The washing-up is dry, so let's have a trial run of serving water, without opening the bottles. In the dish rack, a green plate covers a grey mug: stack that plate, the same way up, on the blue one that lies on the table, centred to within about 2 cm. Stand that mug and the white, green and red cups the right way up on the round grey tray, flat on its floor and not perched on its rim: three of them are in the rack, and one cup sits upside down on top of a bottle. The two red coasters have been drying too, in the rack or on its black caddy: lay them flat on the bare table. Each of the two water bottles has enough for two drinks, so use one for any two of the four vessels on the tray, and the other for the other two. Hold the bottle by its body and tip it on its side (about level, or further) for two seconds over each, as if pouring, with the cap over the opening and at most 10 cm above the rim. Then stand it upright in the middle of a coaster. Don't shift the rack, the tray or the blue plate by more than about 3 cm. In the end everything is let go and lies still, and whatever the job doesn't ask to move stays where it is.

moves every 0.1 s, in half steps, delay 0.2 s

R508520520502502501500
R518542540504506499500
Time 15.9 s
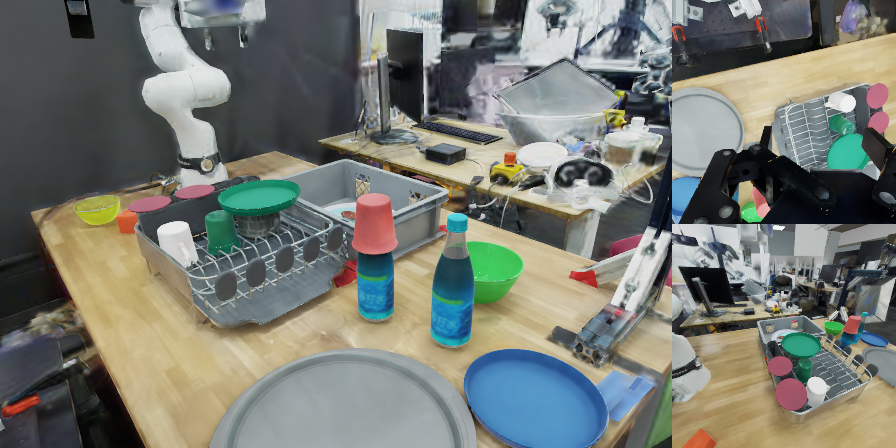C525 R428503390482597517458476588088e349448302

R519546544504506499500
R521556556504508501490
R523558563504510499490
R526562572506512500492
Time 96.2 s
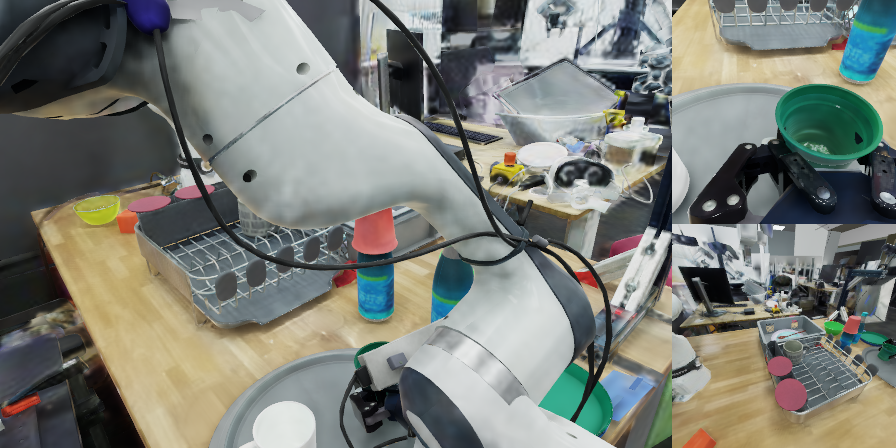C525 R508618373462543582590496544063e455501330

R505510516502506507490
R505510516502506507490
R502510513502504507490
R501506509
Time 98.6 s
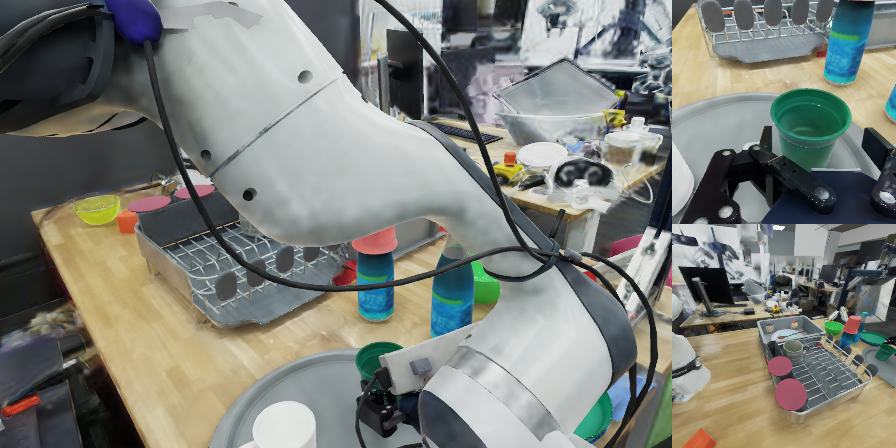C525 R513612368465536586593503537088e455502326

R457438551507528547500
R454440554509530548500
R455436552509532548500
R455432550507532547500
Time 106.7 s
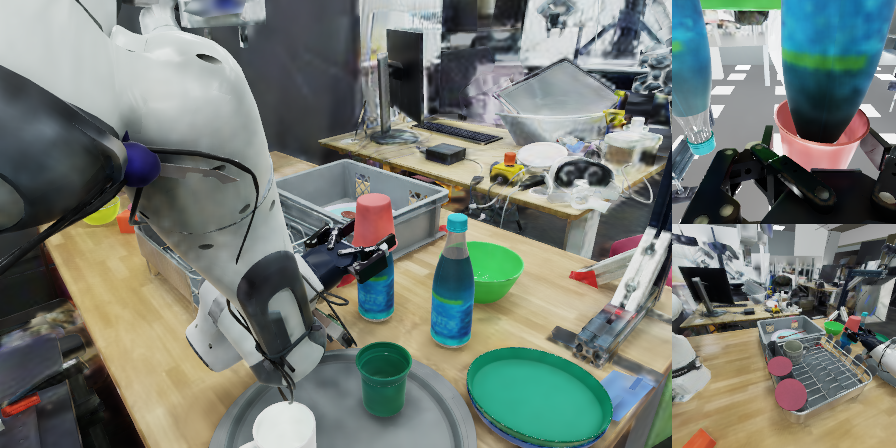C525 R516585426576480562436500577081e455501315

R508506503503506499460
R506506502503504499460
R504488506500504500460
R502470505
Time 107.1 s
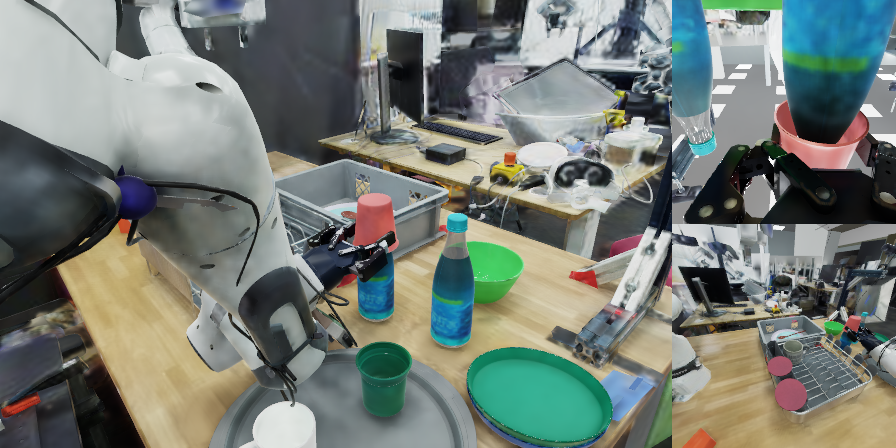C525 R516585426576480562437500578072e455504312

R503430503e486466466
R503398499e476440458
R498374493
R492364487
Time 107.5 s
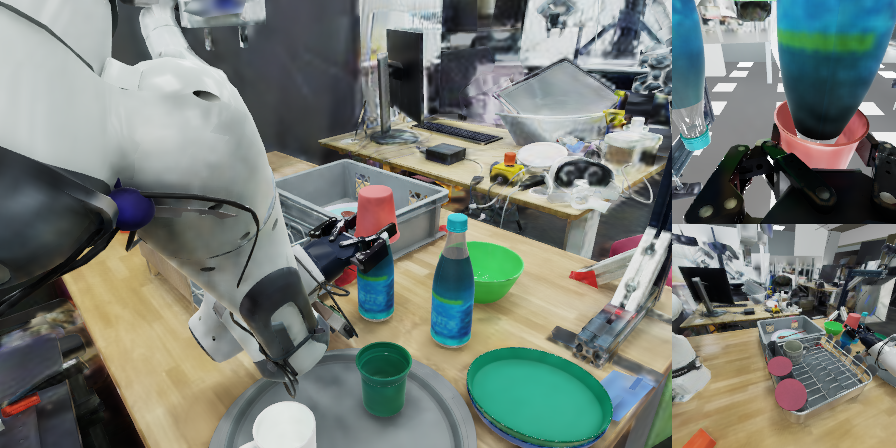C525 R517580428576478561438500578072e455504309

R485402488
R480444491493498502490e472428490
R479482493493498502490e483452500
R485502495494500504490
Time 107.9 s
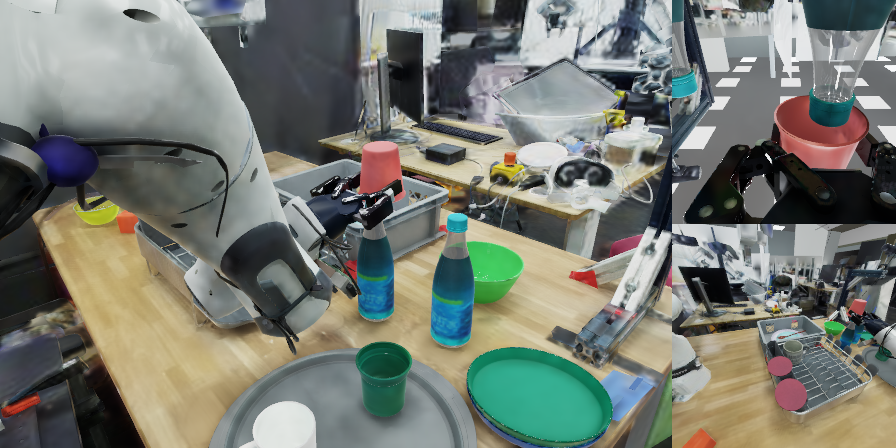C525 R519562428577477560438499579072e451497302

R487506494
R491504495
R493500496
R495496496
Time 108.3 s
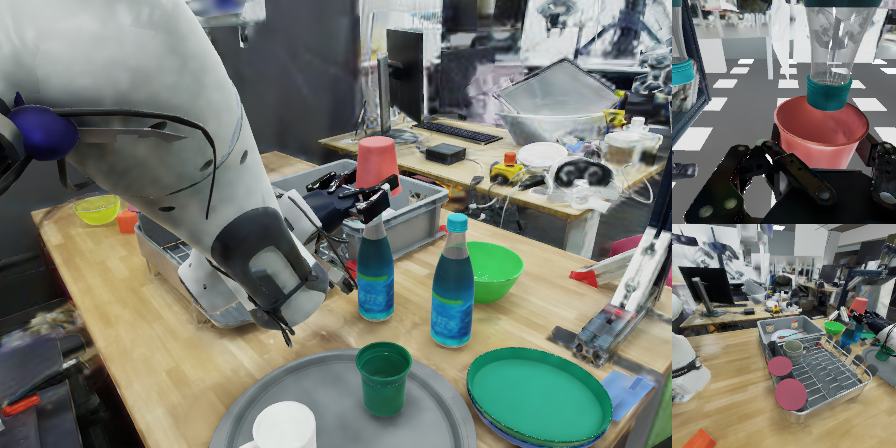C525 R517561427577478560438499578072e450494302

R498494499
R500494500
hold
hold
